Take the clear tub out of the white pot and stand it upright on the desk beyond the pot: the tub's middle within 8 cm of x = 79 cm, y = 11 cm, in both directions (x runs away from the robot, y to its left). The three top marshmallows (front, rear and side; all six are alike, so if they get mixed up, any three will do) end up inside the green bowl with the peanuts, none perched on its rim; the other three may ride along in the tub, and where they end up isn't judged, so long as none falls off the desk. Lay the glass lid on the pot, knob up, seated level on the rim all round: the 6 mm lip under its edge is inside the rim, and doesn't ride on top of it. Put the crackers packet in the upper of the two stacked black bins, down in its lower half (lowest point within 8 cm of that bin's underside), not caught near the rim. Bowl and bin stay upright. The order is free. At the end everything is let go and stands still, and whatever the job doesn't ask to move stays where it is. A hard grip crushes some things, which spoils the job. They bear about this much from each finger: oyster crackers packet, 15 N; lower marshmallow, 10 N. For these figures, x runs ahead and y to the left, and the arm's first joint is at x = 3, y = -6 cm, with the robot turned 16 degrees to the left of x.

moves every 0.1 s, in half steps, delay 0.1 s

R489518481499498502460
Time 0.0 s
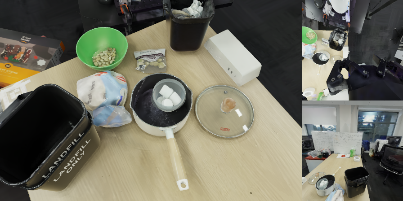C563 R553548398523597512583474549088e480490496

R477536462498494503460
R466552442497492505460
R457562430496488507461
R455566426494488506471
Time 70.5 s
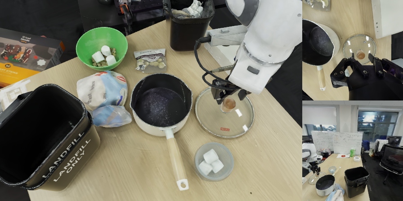C563 R555643318498600499597502522060e528510412

R504530491
R504532491
R504532491
R504532491
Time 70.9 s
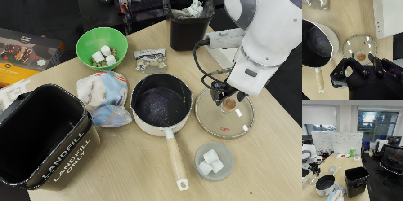C563 R555646318498600499598502522060e529511411

R503526488
R503522488
R503516488
R506514487
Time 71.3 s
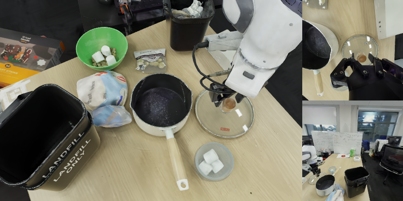C563 R555648319498600499598503522060e529512410

R506512487
R506512487
R503512488
R501510491
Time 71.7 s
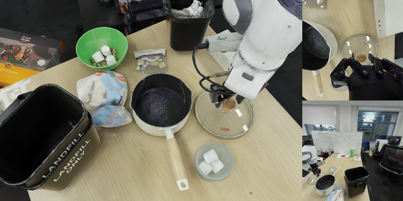C563 R555648318499600499598501520060e529513410

R500506496
hold
hold
R501496503
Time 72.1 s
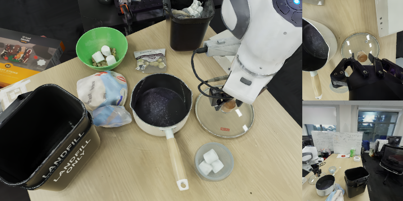C563 R555650317500600500598500521060e529514408

R500496504
R498498503
R498498503
R498498503
R498498503
R498498503
R498498503
R498498503
R498498503
R498498503
R498498503
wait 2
R499498502500500500460
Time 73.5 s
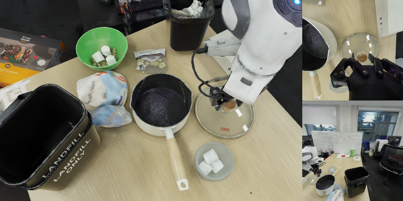C563 R555650317500600500598500521060e529514408

R499498502500500500460
R499498502500500500460
R499498502500500500460
R499498502500500500463
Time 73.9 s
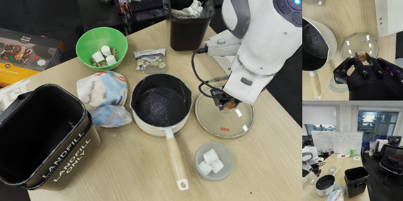C563 R555650317500600500598500521036e529514408

R499498502500500500464
R499498502500500500464
hold
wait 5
R501474498
